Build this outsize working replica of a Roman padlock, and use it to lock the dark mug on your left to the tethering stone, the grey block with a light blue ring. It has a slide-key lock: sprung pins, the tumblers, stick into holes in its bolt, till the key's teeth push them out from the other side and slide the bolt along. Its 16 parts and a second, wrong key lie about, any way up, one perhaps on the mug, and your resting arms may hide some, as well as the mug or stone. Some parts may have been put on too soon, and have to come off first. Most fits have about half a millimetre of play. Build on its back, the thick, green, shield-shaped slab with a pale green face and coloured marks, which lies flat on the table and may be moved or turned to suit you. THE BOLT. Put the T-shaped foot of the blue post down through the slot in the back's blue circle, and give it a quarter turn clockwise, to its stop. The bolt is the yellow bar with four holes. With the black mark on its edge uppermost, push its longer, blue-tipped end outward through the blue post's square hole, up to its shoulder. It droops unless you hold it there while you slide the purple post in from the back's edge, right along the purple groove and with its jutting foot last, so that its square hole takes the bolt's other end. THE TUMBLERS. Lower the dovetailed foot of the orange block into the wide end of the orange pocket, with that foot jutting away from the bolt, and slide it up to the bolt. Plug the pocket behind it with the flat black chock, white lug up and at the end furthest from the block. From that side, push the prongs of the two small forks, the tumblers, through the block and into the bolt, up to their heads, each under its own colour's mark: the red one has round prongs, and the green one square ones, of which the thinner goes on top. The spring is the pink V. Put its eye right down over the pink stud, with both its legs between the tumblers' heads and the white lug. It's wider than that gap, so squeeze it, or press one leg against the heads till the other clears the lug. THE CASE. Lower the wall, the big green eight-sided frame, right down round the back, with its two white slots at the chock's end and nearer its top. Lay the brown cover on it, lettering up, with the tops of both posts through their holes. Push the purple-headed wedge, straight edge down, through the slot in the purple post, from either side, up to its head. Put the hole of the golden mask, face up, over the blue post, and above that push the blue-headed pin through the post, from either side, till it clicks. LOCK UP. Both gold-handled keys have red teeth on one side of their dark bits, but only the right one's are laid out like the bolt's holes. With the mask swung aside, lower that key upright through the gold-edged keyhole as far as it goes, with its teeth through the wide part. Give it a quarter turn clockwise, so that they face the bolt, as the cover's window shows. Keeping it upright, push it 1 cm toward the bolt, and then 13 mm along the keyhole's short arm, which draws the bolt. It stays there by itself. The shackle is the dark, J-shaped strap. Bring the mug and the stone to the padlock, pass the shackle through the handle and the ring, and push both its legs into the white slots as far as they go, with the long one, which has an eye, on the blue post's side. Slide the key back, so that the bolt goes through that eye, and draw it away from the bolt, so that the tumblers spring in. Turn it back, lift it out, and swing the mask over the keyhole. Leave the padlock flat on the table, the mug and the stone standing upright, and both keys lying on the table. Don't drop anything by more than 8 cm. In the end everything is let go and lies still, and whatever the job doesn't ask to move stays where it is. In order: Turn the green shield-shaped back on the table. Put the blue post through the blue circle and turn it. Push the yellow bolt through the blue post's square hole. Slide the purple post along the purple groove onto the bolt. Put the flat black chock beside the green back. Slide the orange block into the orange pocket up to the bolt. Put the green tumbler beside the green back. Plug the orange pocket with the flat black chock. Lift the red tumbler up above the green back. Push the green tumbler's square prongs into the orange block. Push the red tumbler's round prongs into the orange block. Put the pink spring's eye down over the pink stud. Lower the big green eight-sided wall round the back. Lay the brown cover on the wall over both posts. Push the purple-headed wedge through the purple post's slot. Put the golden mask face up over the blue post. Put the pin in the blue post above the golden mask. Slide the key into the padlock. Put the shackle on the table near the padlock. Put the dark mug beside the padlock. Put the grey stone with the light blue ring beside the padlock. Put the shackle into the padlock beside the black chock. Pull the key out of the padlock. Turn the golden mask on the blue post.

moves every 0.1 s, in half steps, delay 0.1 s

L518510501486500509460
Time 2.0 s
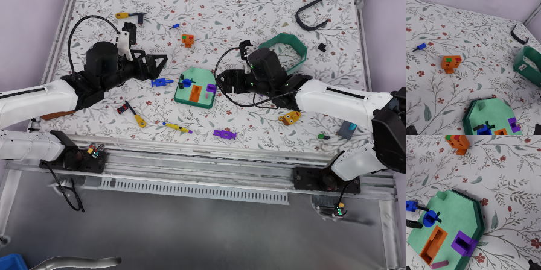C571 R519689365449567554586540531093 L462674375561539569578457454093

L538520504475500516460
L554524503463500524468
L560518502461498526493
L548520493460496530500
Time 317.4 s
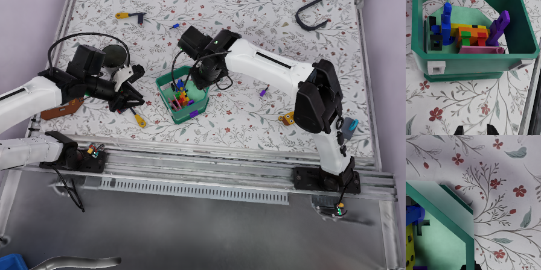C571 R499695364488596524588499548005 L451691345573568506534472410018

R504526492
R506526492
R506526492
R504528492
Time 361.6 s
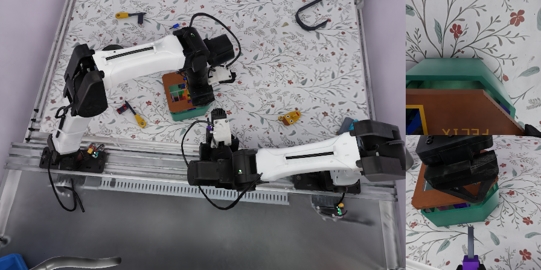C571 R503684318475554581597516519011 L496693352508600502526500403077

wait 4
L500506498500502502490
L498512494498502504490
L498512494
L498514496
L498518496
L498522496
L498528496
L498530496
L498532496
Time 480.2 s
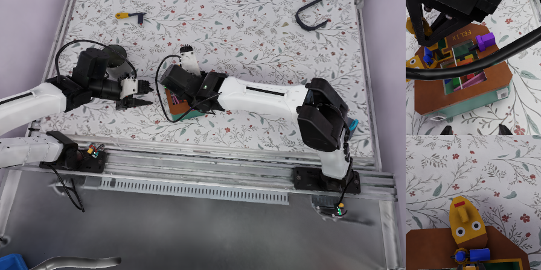C571 R487688363484570570598501521011 L459688347582556510497523403036

R503498490
R503498490
R499498490
R497498490
R497500490496498498490
R496502492
R495500490
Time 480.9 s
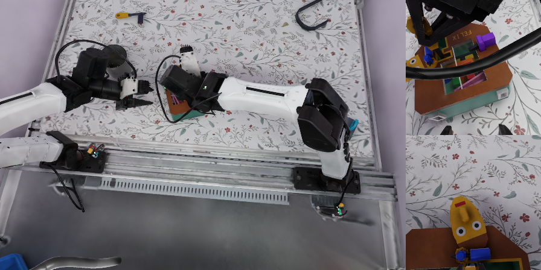C571 R487688363484569570598501521011 L459688347582556510497523403036

R495500490494498498490
R495500488494496498490
R495500486496496498490
R495502484496496498490
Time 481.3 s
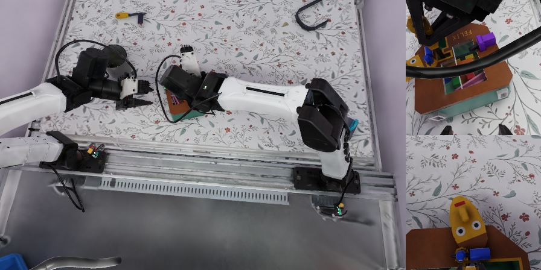C571 R487688363485569570598501521011 L459688347582556510497523403036

R497502482496496498490
R497500482496496498490
R495502484496496498490
R495502484496496498490
R495502484496496498490
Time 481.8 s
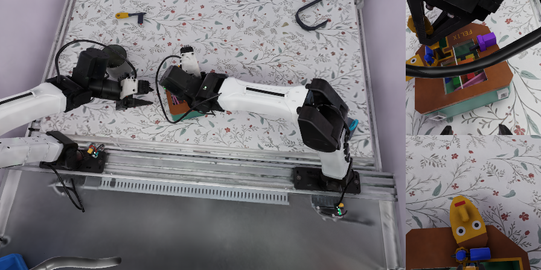C571 R487688362485569570598501520011 L459688347582556510497523403036

R495502484496496498490
R495502484496494498490
R495502486496494498490
R495502486496494498490
R490500495496496502490
R484498503496496506490
R476496507497496510490
R469494512497496514490
R463494514495496516490
R457494515495494518490
R455494513495494518490
R452494509497494518490
R454496507497494516490
R456500507497494516490
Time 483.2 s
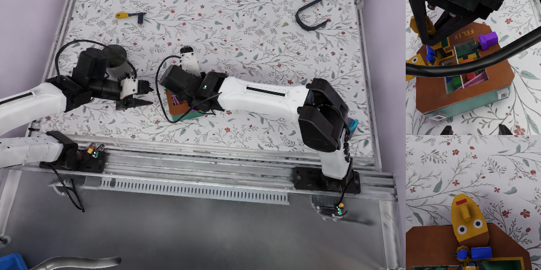C571 R487688362484571568598501521011 L459688347582556510497523403037

R458502500497494514490
R460504496495494514490
R462504494495494512490
R463506492495494512490
R465506490495494512490
R467506488495494510490
R469508486495494510490
R471508484495494510490
R473510486495496510490
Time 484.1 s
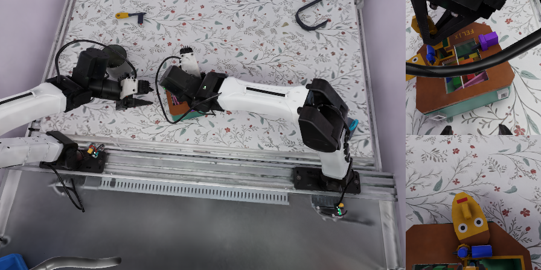C571 R487688361485572568598500522011 L459688347582556510497523403037

R475512487494496508490
R482510495496498508490
R486508501496500508490
R490506507498500506490
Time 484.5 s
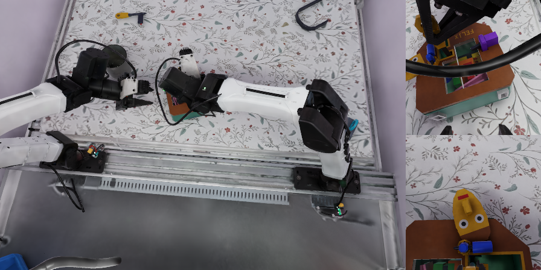C571 R487688360485572568598500522011 L459688347582556510497523403037

R492506508498502506490
R497502510500502504490
R501500512500502502490
R501500512
R501500512
R501500512
R501500512
R501500512
R501500512
R501500512
R499500512
R499500510
R496500506
R496500506
R496500506
R496500506
R496500506
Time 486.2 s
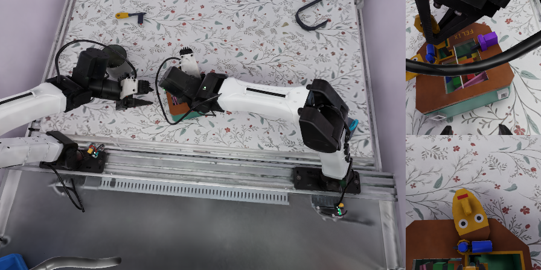C571 R487688360485572568598500522011 L459688347582556510497523403037

R496500504
R496500504
R496500502
R496500502
R496500502
R496500502
R496500502
R496500502
R496500502
R494500502
R496500502
hold
R500500500
R500500500500500500525
R500500500500500500525
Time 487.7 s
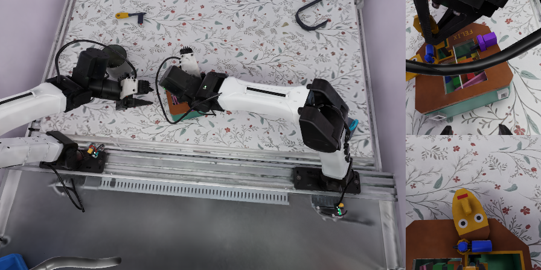C571 R487688361484572567598501522012 L459688347582556510497523403037

R500500500500500500523
R512508497500502494500
R520516495497502490500
R522516495497502488500
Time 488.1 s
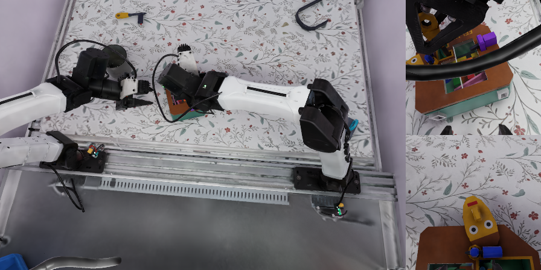C571 R484686361480571568597505523035 L459688347582556510497523403037

R522516495497502488500
R520516495497502490500
R516514497498502492500
R514512497500502494500
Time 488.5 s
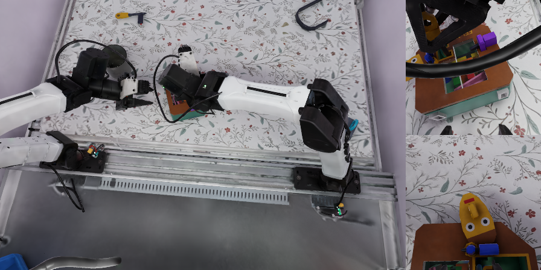C571 R486687361482572567597503522035 L459688347582556510497523403037

R510510499
R508508500
R506504502
R504502502
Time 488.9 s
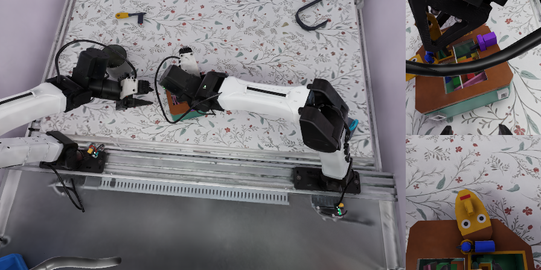C571 R487688361484572567597501522035 L459688347582556510497523403037

hold
hold
hold
hold
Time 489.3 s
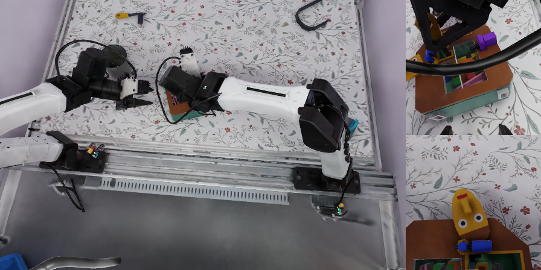C571 R487688361485572567598501521035 L459688347582556510497523403037

hold
R497488490
R497476482
R500456468500498500500
R504434458
R515410453500500504500 L496492504
R527382456502502508500 L492482508
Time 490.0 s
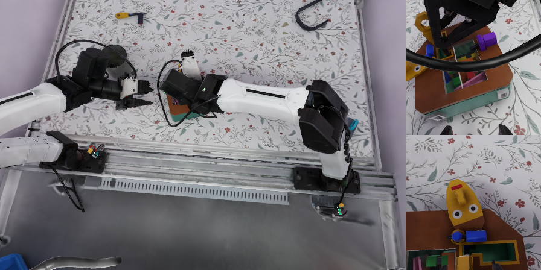C571 R489688356489574566598496521035 L459688347582556510497523403037

R536372466505506512500 L491474511
R552388497505510510500 L489460521502498504500
R563418520502512508500 L486450527502498504500
R572444538500514504500 L484446529500498506500
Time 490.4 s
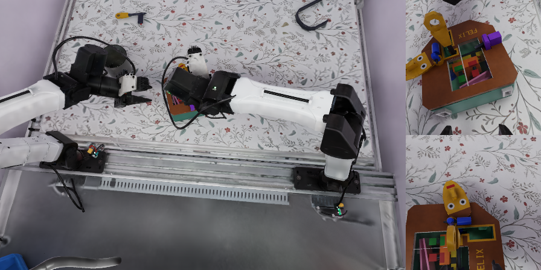C571 R495675353488573567598499519035 L458684349581557512498523403037

R572468560498514500500 L479456543499496516500
R568482572494512496500 L477466553495494524500
R557492575492506496500 L476478564494492532500
R546498573488500495500 L466494566492490539500
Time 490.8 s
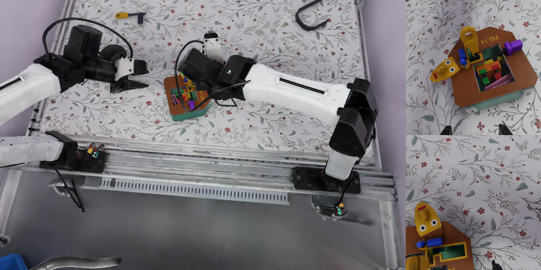C571 R506673364497574568600498507035 L457675359578561515500524403037

R536502574488496497500 L460502563492488541500
R529504576486494497500 L456504561493488543500
R527508577486492499500 L453506559493490543500
R527510577486490499500 L449508557493492543500
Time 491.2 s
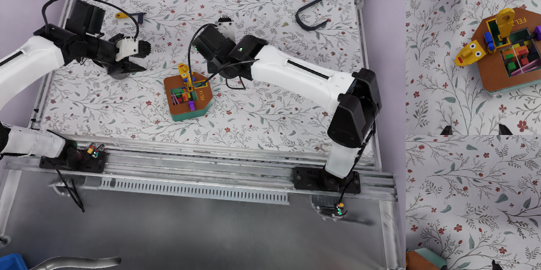C571 R515675377502577564600495503035 L454673370566573518501523403037

R528510574486490499500 L447510555491492543500
R529506576488490501500 L443512549489494545500
R529506576488490503500 L442512543489494545500
R534508574488490503500 L440512542489496545500
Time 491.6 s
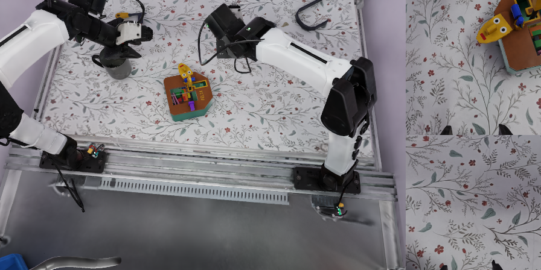C571 R523678389505580560600493502035 L449673380552584518501521402037

R536508572490488505500 L434514536487498545500
R538508570490488505500 L432514534485498545500
R538506570492488504500 L430514530485500545500
R536502572494488506500 L427516524483502545500
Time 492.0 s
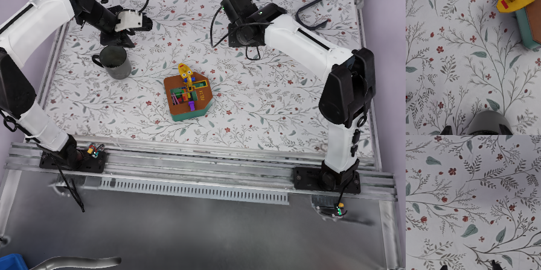C571 R532682399506583555600492501035 L443674389536592516499517402037

R540504572494488506500 L427516518483504543500
R542504570494488508500 L425516516481504543500
R546504569496488508500 L424516510480504541500
R548502567496486508500 L426516506480506541500
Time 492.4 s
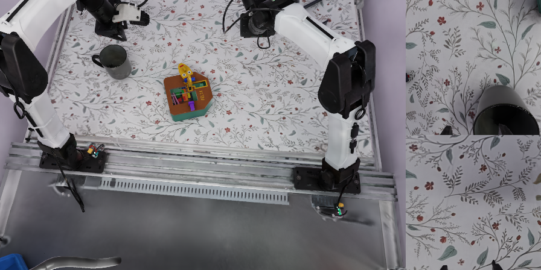C571 R542685409507585552600492500035 L436675395520597511496512401037

R548502565496486508500 L428518502478506539500
R548500567499486510500 L438526496480506533500
R552502563501486510500 L447534493484504527500
R556504559501486510500 L453542487485504523500
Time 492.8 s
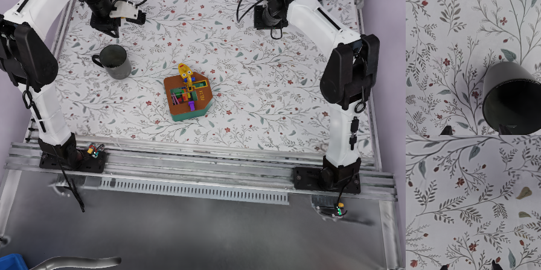C571 R554688418506587550600493500035 L429678398508600506493506400037

R556502559501486510500 L465532486489504517500
R556498563505486510500 L471528484487502515500
R556498563505486510500 L475522483489502511500
R559500557505486510500 L479518485488502509500
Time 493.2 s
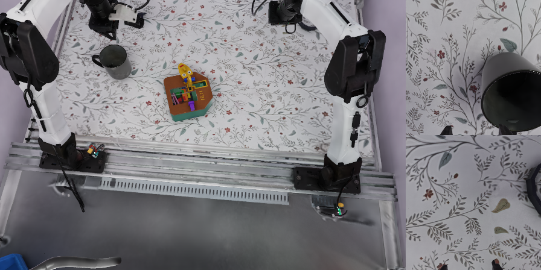C571 R566692424506588547600493500035 L427680398504600504491505400037

R559500557507488512500 L479516485490502509500
R561500554507488512500 L479514485490500509500
R559500553509486512500 L481514485490500509500
R549496551509486510500 L487512487492500506500
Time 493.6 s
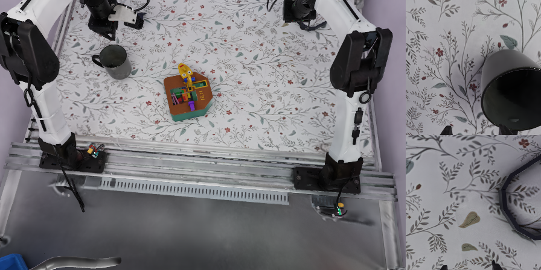C571 R581696430505589546600495499035 L425681397501600503491503400037

R539494544509486510500 L493508490494500504500
R526490541511486509500 L498504492
R514488531509486510500
R506490532510486507500
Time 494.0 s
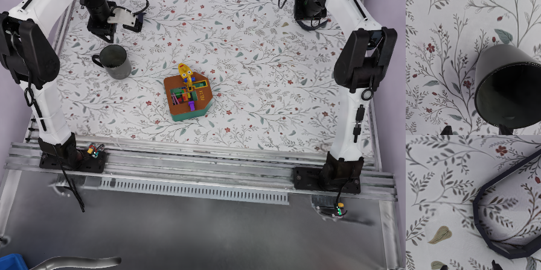C571 R587698433504589546600496499035 L425682396500600501491500400037

R500492534510488507500
R496494534510488507500 L502496502
R494494536511488509500
R496492536511490509500
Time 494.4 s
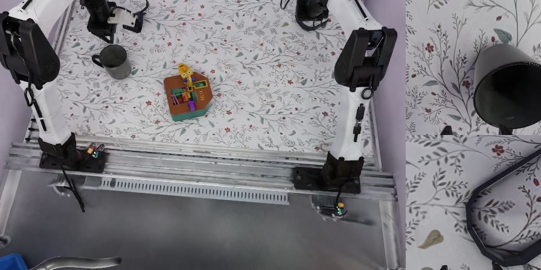C571 R589701434503589545600496501035 L424682396499600500491500400037

R498490534513490509500
R498488534512490507500 L502496502
R496484530512490507500 L502496502
R494484526510490507500 L502498502
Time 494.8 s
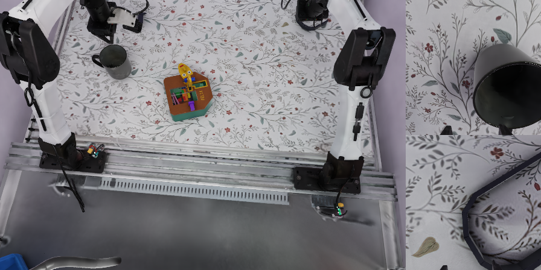C571 R590702436503589546600496501035 L424682396499600500491500400037

R491482525510490507500
R491480525510490507500
R491478525510490507500 L502498502
R491478525510492507500
